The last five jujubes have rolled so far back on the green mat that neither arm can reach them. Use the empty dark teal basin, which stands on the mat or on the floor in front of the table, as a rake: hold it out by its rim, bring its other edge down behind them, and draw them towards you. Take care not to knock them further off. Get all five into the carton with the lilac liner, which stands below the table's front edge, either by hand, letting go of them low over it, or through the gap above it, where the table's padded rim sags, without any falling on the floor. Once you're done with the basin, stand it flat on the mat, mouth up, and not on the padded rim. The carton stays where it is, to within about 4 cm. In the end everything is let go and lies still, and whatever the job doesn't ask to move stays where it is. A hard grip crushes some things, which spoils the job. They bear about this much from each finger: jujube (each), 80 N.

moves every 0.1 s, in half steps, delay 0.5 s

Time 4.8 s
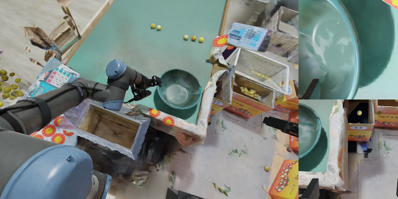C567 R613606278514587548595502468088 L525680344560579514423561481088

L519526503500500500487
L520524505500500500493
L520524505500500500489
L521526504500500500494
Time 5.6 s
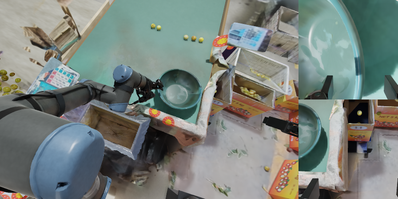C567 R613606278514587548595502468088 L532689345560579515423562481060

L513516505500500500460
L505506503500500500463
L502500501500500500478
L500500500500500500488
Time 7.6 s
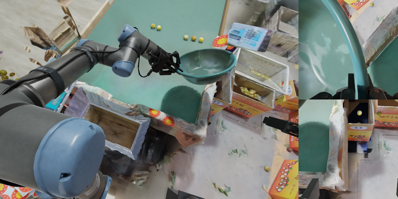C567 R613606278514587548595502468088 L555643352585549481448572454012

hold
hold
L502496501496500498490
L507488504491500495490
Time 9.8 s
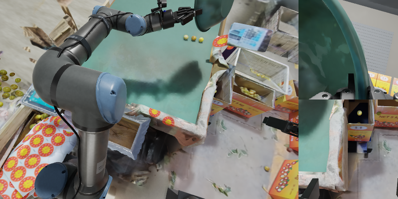C567 R613606278514587548595502468088 L568600407592463509496469405012

L413604640438458475490
L411606618444460478490
L413604597451464482490
L419598576458466485490
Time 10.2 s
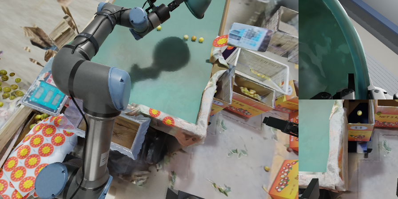C567 R613606278514587548595502468088 L558608443577460549504426433012

L428586558465470489490
L439572541473474491490
L455552527480482495490
L470534514488488496490
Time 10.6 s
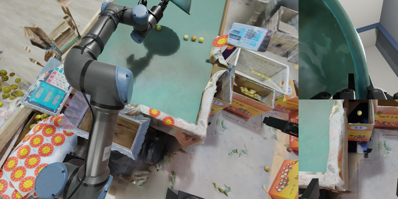C567 R613606278514587548595502468088 L542626467555475580504406467012

L487516507496496498490
L496508503
hold
L497504501
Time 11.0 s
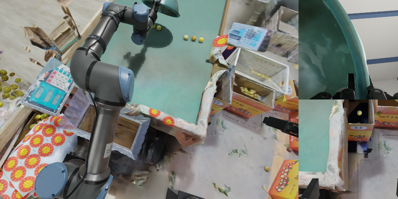C567 R613606278514587548595502468088 L530641477538490592502401489012

L497504501
L497504501
hold
hold
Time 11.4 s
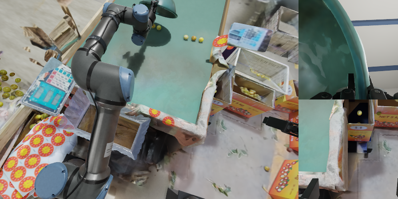C567 R613606278514587548595502468088 L527643478535492593501400491012

L500502500
L500504500
L500506500
L501506498
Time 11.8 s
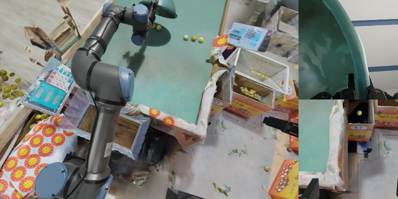C567 R613606278514587548595502468088 L527644478535492593501400492012

L501506498
L499506497
L501502498
hold
L500496500
L500498500
L499500497
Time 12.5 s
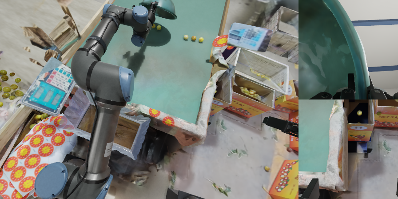C567 R613606278514587548595502468088 L527646478535493593501400492012

L499502497
L499502497
L500494500
L501496498
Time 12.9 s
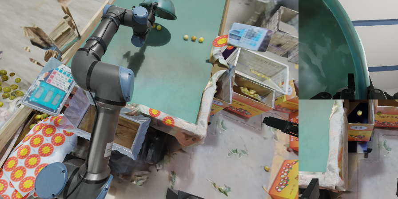C567 R613606278514587548595502468088 L527647478535493594501400492012

L499494497
L499498497
L499494497
L500494500
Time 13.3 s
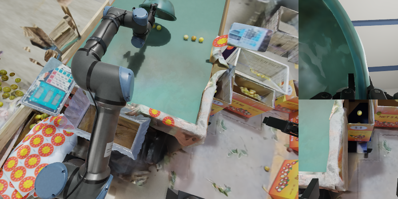C567 R613606278514587548595502468088 L527648478535493594501400492012

L500496500
L500496500
L499500497
hold
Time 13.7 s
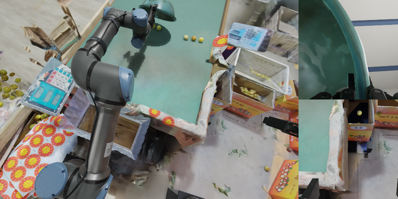C567 R613606278514587548595502468088 L527649478535493594501400492012

L499498497
L500492500
L498494499
L499496497
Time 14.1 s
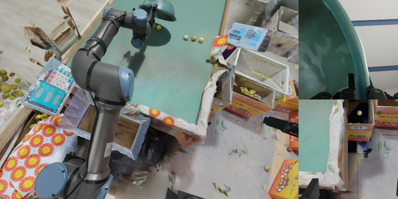C567 R613606278514587548595502468088 L527649478535493593501400492012

L499498497
L501496498
L501494498
L501496498
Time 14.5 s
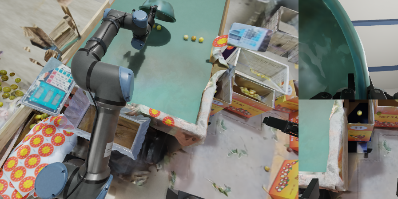C567 R613606278514587548595502468088 L527651477535493594501400492012

hold
L501494498
L501498498
L499498497
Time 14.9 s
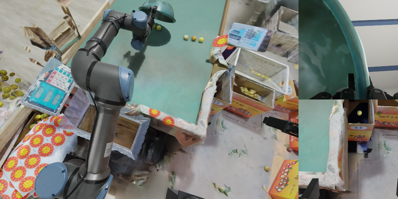C567 R613606278514587548595502468088 L526652477535493594501400492012

L499496497
L499498497
L501494498
L501494498
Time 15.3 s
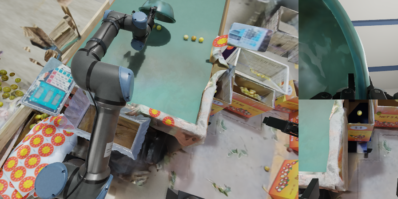C567 R613606278514587548595502468088 L526653477535493594501400492012

L501494498
L501496498
L500496500
L501496498
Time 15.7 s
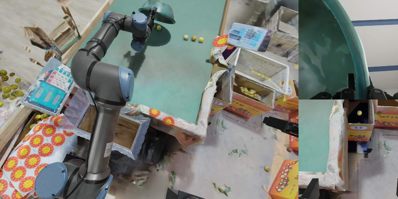C567 R613606278514587548595502468088 L526654477535493594501400492012

L501498498
L499500497
L499498497
L499498497
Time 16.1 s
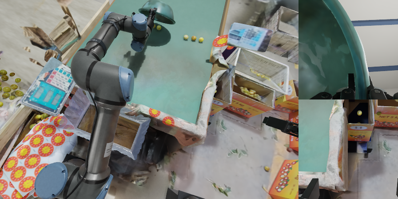C567 R613606278514587548595502468088 L526654477535493594501400492012

L500494500
L500494500
L500494500
L499498497
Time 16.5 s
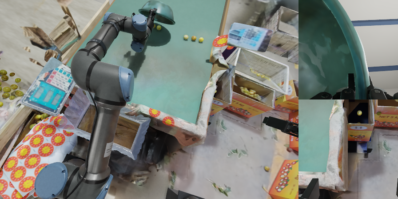C567 R613606278514587548595502468088 L526655476535493594501400492012

L499500497
L499500497
L500494500
L500496500
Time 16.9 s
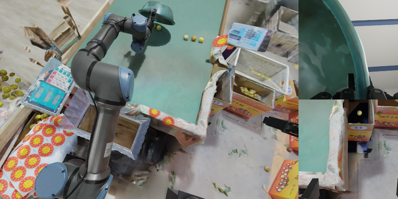C567 R613606278514587548595502468088 L526656476535493594501400492012

L500496500
L499498497
L499500497
L499500497
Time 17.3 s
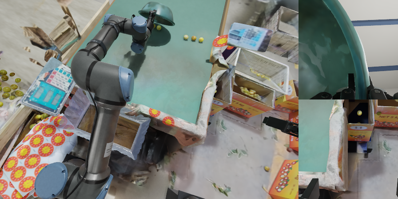C567 R613606278514587548595502468088 L526657476535493594501400492012

L500494500
L500496500
L500496500
L498500499
hold
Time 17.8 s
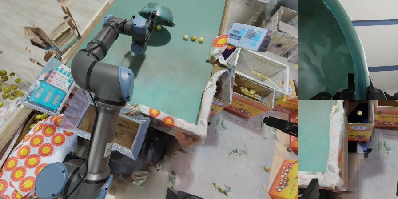C567 R613606278514587548595502468088 L526659476535493594501400492012

L499502497
L501498498
L501500498
L500498500
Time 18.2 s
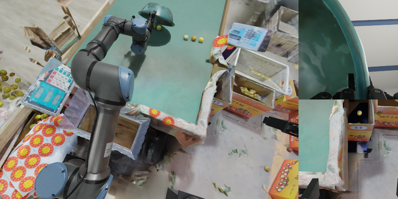C567 R613606278514587548595502468088 L526659476535493593501400492012

L500500500
L501502498
L501504498
L501504498
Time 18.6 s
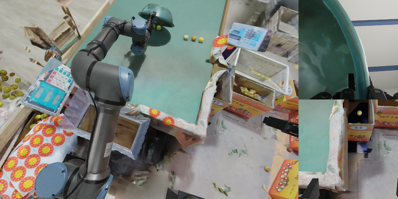C567 R613606278514587548595502468088 L526660475535493594501400492012

L500502500
L500504500
L502506501
L500506500
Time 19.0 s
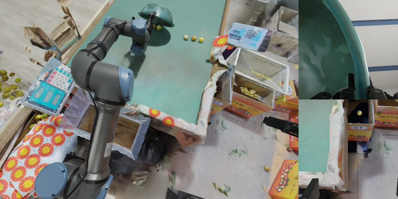C567 R613606278514587548595502468088 L526660475535492593501400492012

L500500500
L500500500
hold
hold
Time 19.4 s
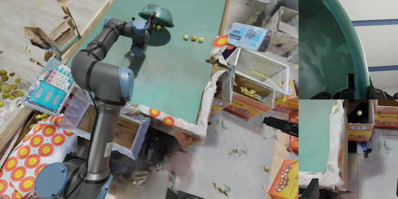C567 R613606278514587548595502468088 L526661475535492593501400492012

L497498487
L496498478
L496498478499498502490
L497494479
L496494473
L496494478502500501490
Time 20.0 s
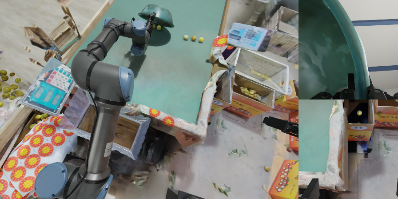C567 R613606278514587548595502468088 L526661475535492593501400492012

L496494478
L495494475
L496494478
L495494479
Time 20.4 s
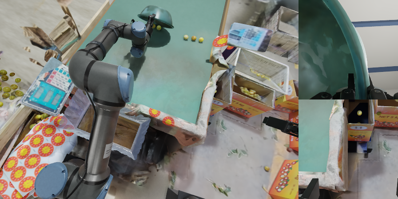C567 R613606278514587548595502468088 L525662471534493594501400492012

L491494478
L493494478
L492494480
L491494478
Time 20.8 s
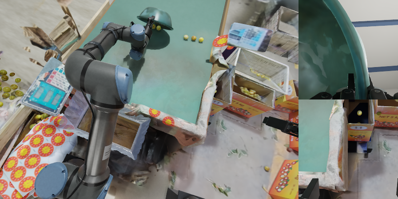C567 R613606278514587548595502468088 L524662467534493594502400492012

L491494478
L490494479
L491494478
L492494480
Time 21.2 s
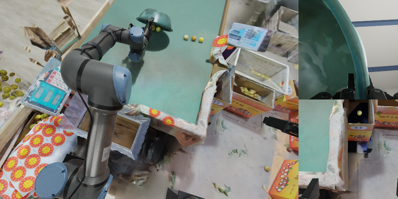C567 R613606278514587548595502468088 L522662463534493594502400492012

L493494478
L492494476
L491494478
L492492480
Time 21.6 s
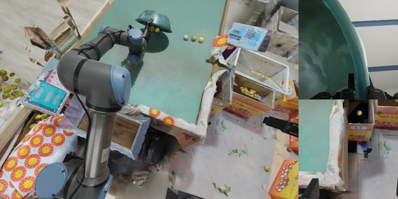C567 R613606278514587548595502468088 L521662460534493594502400492012

L489492477
L492492480
L492492480499498502490
L491492478
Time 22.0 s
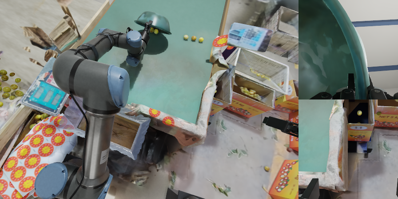C567 R613606278514587548595502468088 L519662455534493594502400492012

L491492478
L493494478
L491492478
L492494480
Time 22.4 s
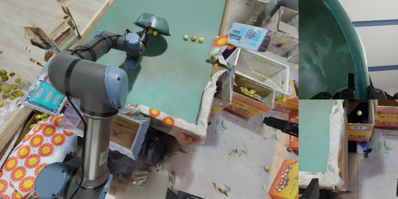C567 R613606278514587548595502468088 L518662452534493594502400492012

L493492478
L491492478499500502490
L491492478
L490492479
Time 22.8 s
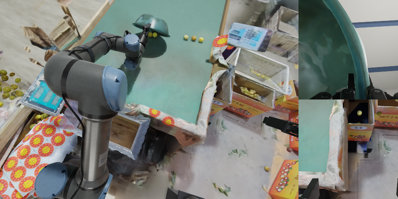C567 R613606278514587548595502468088 L516661448533494594503400492012

L490492475
L492492480
L492492480498500499490
L491492478
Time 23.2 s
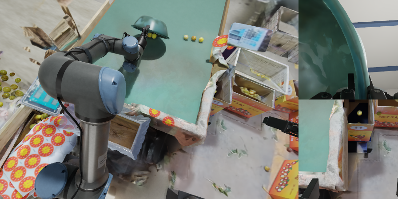C567 R613606278514587548595502468088 L515661444533494594503400493012

L493492478
L492492480
L491492478499500502490
L490492479
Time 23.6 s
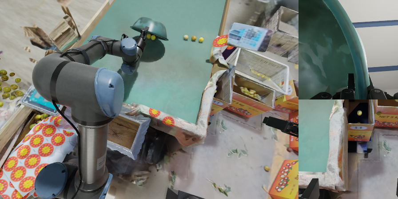C567 R613606278514587548595502468088 L513661440533495594503400494012

L493492478
L491492478
L493494478
L490492479
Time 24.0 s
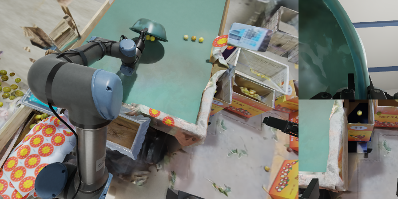C567 R613606278514587548595502468088 L512660437533496594503400495012

L489492477500500500490
L490492479
L492492480
L492492476499500502490
